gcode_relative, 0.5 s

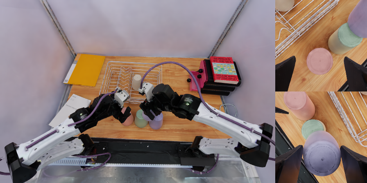R 177 -35 219, 39 58 -72, 83 -56 0, 66. L 189 98 183, 56 -62 -55, -74 -67 0, 85. Camera -115 11 862, 52 2 -86, 2 -100 -1

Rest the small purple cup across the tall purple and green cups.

T1 G91 G1 X0.0 Y0.3 Z0.5 A0.0 B0.0 C0.0 S44.5
T2 G91 G1 X0.0 Y0.0 Z0.0 A0.0 B0.0 C0.0 S85.4
